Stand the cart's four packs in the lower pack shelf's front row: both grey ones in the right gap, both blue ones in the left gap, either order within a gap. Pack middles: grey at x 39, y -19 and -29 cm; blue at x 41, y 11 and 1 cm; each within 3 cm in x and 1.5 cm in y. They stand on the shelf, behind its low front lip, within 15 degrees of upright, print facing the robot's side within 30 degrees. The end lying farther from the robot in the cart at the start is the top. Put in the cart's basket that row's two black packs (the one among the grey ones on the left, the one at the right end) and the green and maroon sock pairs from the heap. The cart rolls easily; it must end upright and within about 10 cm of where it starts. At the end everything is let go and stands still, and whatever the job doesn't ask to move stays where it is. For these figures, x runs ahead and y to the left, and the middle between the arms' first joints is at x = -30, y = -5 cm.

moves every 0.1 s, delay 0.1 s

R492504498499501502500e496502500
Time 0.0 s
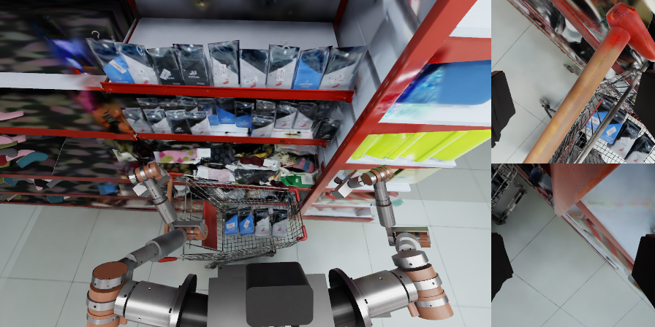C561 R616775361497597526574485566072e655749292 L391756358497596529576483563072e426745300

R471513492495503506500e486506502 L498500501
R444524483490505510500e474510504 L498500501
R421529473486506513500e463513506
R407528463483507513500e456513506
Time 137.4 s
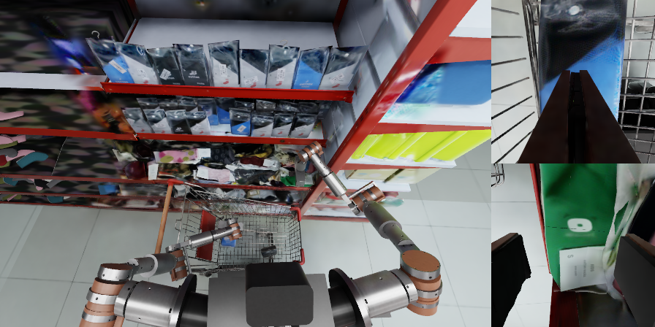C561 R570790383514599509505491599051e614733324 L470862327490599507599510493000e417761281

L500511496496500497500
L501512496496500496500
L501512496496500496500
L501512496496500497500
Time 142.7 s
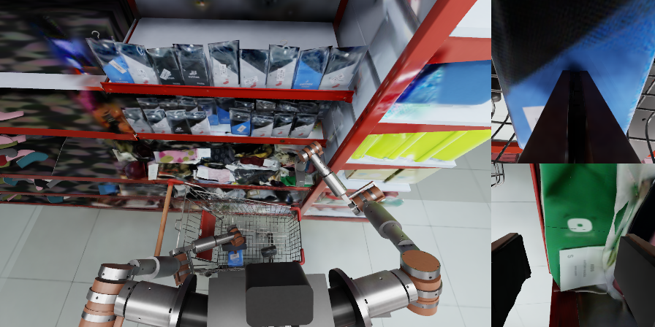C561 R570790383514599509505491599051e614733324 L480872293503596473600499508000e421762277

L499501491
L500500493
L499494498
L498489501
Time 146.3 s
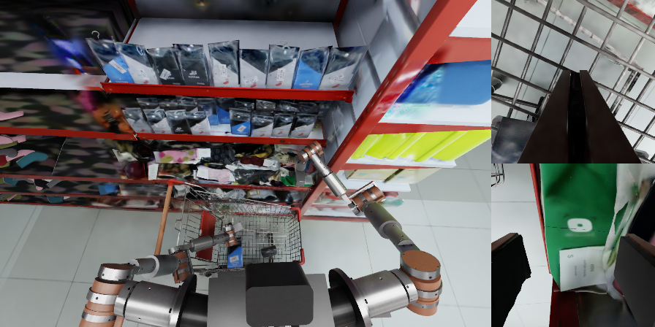C561 R570790383514599509505491599051e614733324 L476880326506599514591489539000e420761279

L500507499500500496500
L499506497500501498500
L501506497500501498500
L500505498
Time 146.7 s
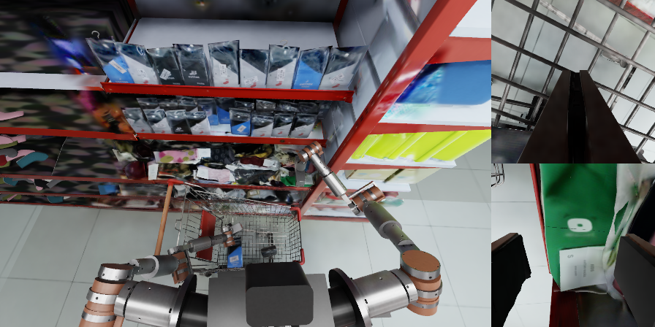C561 R570790383514599509505491599051e614733324 L476882326511598514591484539000e419761279

L500502497
L500501495
L500501496
L500500497
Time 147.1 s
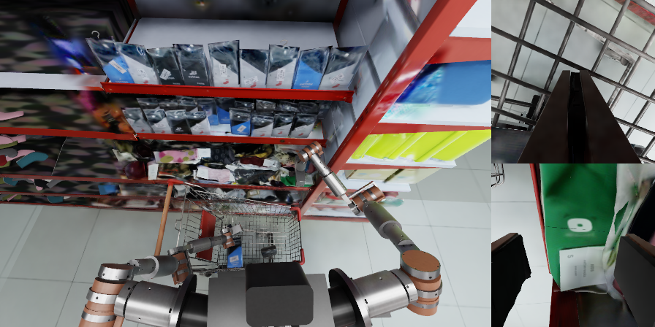C561 R570790383514599509505491599051e614733324 L476883324511598514591484538000e419762278

L500500496
L500500496
L500500496
L500500497
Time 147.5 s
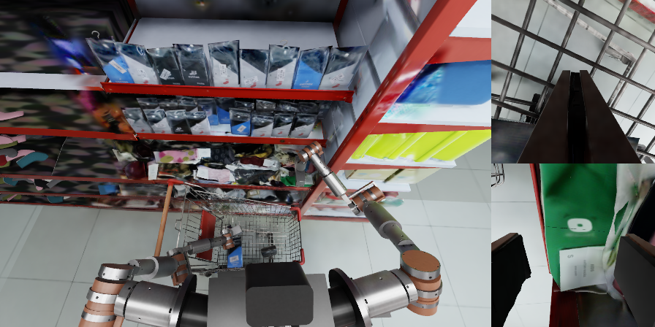C561 R570790383514599509505491599051e614733324 L476883323511598514591484539000e419762277

L500500497
L500500498
L500500498
L500500497
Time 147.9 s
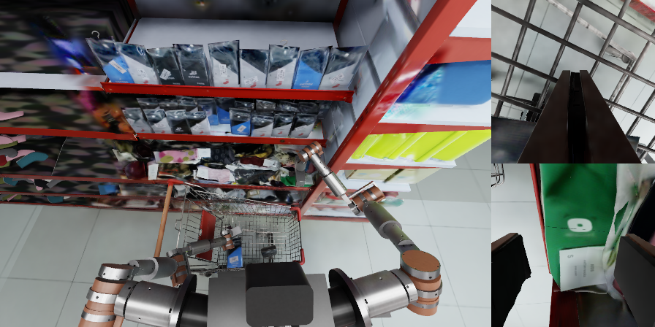C561 R570790383514599509505491599051e614733324 L476883322511598514591484538000e418763276

L500500497
L500500497
L500501497
L499501497
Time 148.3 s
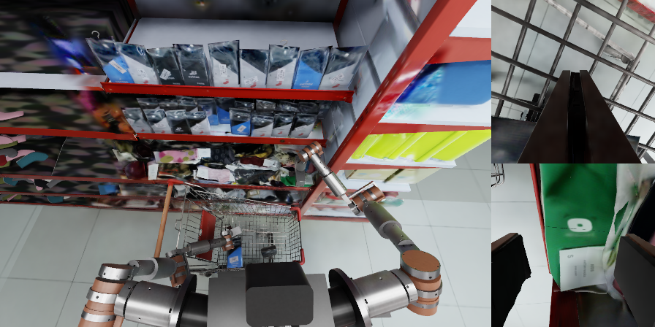C561 R570790383514599509505491599051e614733324 L476883322512598515591483538000e417763275

L499500497e500502493
L500500496e501502493
L501501495
L500501496
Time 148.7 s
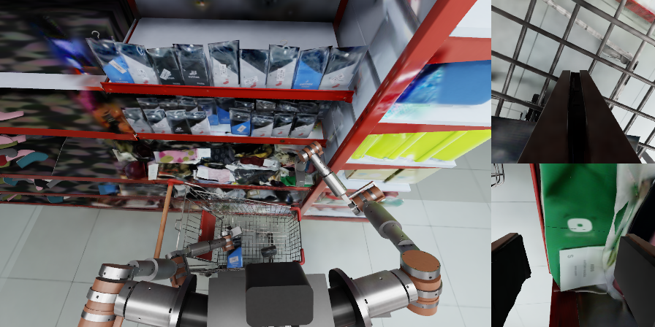C561 R570790383514599509505491599051e614733324 L476882322512598516591483538000e417763274

L500501497
L500501498
L500501498
L500500498
L500500498
L500501498
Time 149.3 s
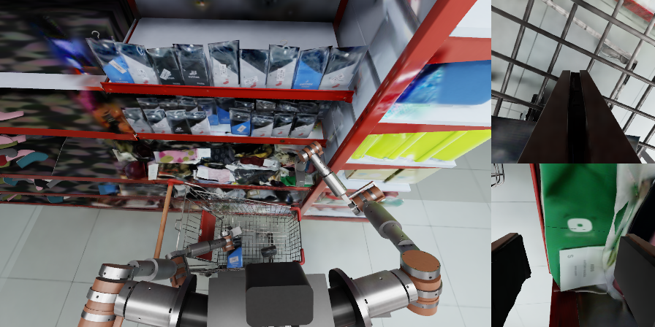C561 R570790383514599509505491599051e614733324 L476882322512598516591483538000e417763274

L499501498
L499501497
L500501497
L500501498
L499501498
L500501498
L500501498
L499496497498499501500
L498490497496499503500
L498488497493500503500
